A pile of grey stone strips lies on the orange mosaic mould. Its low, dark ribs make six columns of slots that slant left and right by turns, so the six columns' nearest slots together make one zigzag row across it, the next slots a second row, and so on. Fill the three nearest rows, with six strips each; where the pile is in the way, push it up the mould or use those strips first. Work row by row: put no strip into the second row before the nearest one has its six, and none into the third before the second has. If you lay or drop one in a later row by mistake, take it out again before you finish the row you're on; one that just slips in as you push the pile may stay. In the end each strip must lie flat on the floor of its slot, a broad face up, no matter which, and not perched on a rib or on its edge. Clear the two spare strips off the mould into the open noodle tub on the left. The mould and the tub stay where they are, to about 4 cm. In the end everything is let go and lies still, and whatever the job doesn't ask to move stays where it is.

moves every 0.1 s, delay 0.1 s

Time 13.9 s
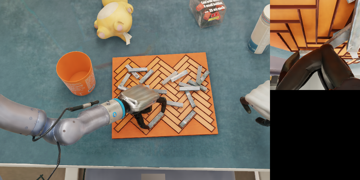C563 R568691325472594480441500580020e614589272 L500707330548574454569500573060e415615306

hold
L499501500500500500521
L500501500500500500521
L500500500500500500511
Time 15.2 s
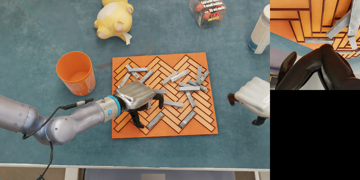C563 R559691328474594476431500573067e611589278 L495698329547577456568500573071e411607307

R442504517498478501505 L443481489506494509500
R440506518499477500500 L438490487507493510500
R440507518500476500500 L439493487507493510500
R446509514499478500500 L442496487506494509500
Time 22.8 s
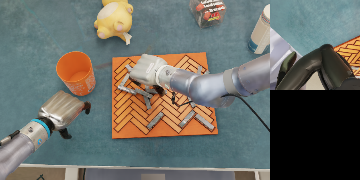C563 R497696350497594467417517554071e562593312 L447690321528594482555500584071e389595289

R487505502499498498500
R494504499
R497501498
R500501498
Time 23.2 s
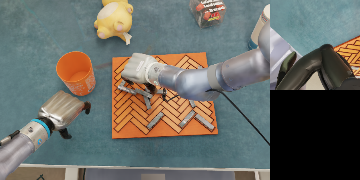C563 R492697352500594466417519552071e555593313 L447690321528594482555500584072e389595289

R500501498
R500501498
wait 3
R499506499
R499512499
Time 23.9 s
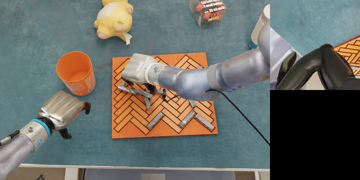C563 R492698351500594466417519552071e555593313 L447690321528594482555500584072e389595289

R501514499
R501512500
R500509501
R499506501
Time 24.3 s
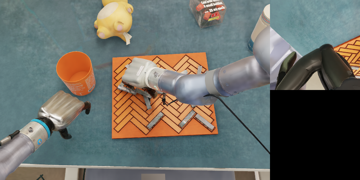C563 R492703351501594466417520551071e555598312 L447690321528594482555500584072e389595289

R500503500500500501490
R500500500500500501490
hold
hold
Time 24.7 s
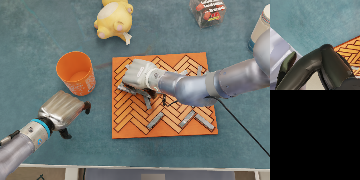C563 R492704351501594466416519551067e555599312 L447690321528594482555500584072e389595289

hold
hold
R500500501500500500479
R500500501501500500479
R500500501501500500487
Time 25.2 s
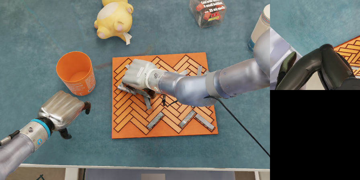C563 R492704351500594466416519551061e555599312 L447690321528594482555500584072e389595289

R500500500500500500487
R500500499500500500487
hold
hold
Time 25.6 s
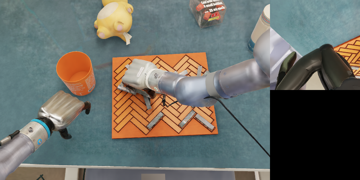C563 R492704351500594466416519551061e555599312 L447690321528594482555500584072e389595289

hold
hold
R503493498500501501490
R506486495
R518485486500505505490
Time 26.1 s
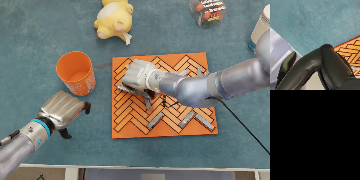C563 R493702350499594466416518552061e557599312 L447690321528594482555500584072e389595289

R527486477501508508490
R530494472500509509490
R529497475501509509490
R528503476500508508490
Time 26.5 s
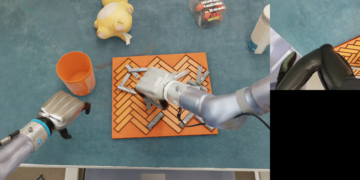C563 R502698339486593467420509560061e571600309 L447690321528594482555500584072e389595289

R525507477500506507490
R520510482501505505490
R515512482500504505490
R510512487500503504490
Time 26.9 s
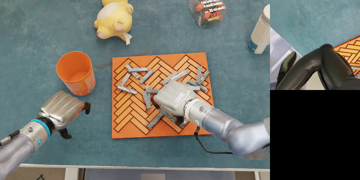C563 R511701330474592469425502567061e583608302 L447690321528594482555500584072e389595289

R507513492500502502490
R503510496
R501508498
R500504499
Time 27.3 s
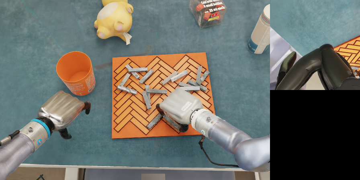C563 R514706327471591470427499569061e587613297 L447690321528594482555500584072e389595289

R500502498
hold
hold
hold
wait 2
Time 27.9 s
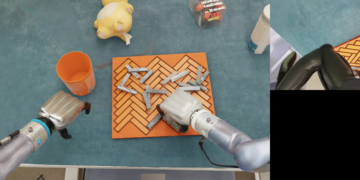C563 R514706327471591470427499569061e586614297 L447690321528594482555500584072e389595289

hold
hold
R500500500500500500521
R500500500500500500521
R500500500500500500511
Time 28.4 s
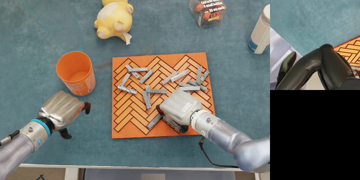C563 R514706327471591470427499569065e586614297 L447690321528594482555500584072e389595289

R500500500500500500505
hold
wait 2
R500490501 L508500504499496494500
R501480501 L516501509498491489500
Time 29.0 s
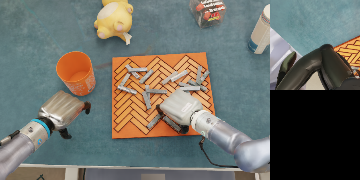C563 R514706326471591469427500568070e587613297 L447690321530594482554499584072e389596289

R518471504501502500500 L525502514497486484500
R536468504502504499500 L532501518496482479500
R553475504503506497500 L534501519496481477500
R560482503503506497500 L534502519496480478500
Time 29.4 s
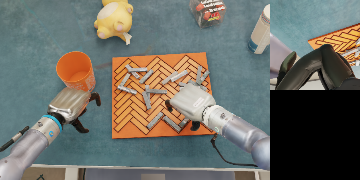C563 R523695326471591471429500570070e594604295 L458691327556582486533494594072e391605289

R565489502502506497500 L533503518495480478500
R565492501502506497500 L535503518496480477500
R561495500503505497500 L533505519496480477500
R557497501503504497500 L534506518495480477500
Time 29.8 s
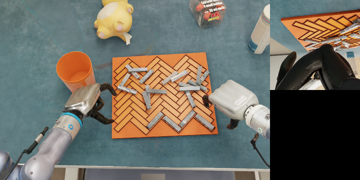C563 R547691325470592476436499577070e606593285 L472692334581558501502495600072e397620286

R546499500502503497500 L531508517496482479500
R537500501502503497500 L531509516497483480500
R524499501 L520511510497489487500
R517499501 L512510505498494493500
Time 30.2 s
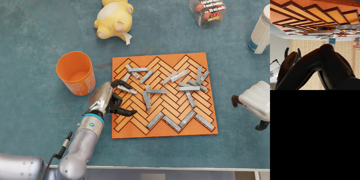C563 R564691324471593479440500580070e611588278 L485695340592533519478505597072e407634282

R508498501 L503506502499497498500
R504499502 L502502500
R501498502
R501498502
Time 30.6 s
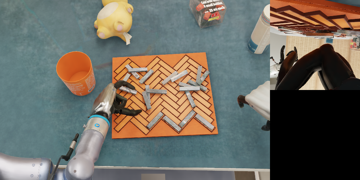C563 R567691324472594479440500580070e612588277 L486697341593530523474507596072e411637281

R500498501
R500499501
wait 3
L506502503498500505500
L511504506496500510500
L517504508496500510500
L516507508496499510500
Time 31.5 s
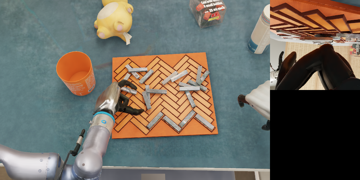C563 R568691324472594480440499580071e612587277 L489699343589541521474508596072e416638284

L512510507497499508500
L509511505498500505500e520497518
L504510503499500503500e513494516
L502508502
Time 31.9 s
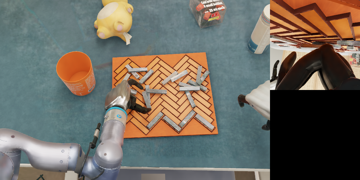C563 R568691324472594480440499580071e612587277 L493703344585549520472509595072e424639289

L500507501
L501506499500500501500
L502502499500500501489e504496507
L502500500500501500489e503495508
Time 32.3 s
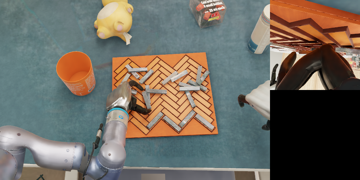C563 R568691324472594480440499580071e612587277 L493706345583551520471509595072e427638291

L500499501500501501495
hold
hold
hold
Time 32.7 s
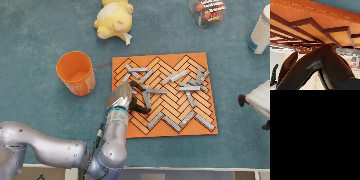C563 R568691324472594480440499580071e612587277 L493706345583552520472509595066e428637292

L500499500500500500479
L500500500500500500479
L500500500500500500487
L500500500500500500487
